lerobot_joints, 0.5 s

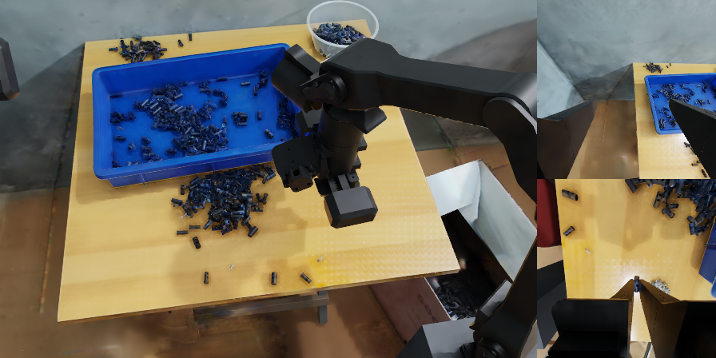R joints 33 100 73 -61 0 -62, 266 -138 76, 2 1 -100, 100 9 2, 4. L joints 0 69 74 -43 0 0, 351 309 296, 79 -1 -62, -1 -100 0, 85. Camera -118 15 696, 56 -9 -83, -15 -99 1
{"right_j1.pos": 32.8, "right_j2.pos": 100.0, "right_j3.pos": 72.9, "right_j4.pos": -61.5, "right_j5.pos": -0.1, "right_j6.pos": -62.2, "right_grip.pos": 5, "left_j1.pos": -0.1, "left_j2.pos": 68.8, "left_j3.pos": 74.2, "left_j4.pos": -43.4, "left_j5.pos": 0.5, "left_j6.pos": 0.3, "left_grip.pos": 99}

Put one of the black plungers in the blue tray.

{"right_j1.pos": 29.9, "right_j2.pos": 120.1, "right_j3.pos": 105.5, "right_j4.pos": -65.3, "right_j5.pos": -0.4, "right_j6.pos": -20.6, "right_grip.pos": 0, "left_j1.pos": -0.1, "left_j2.pos": 68.8, "left_j3.pos": 74.2, "left_j4.pos": -43.4, "left_j5.pos": 0.5, "left_j6.pos": 0.3, "left_grip.pos": 99}
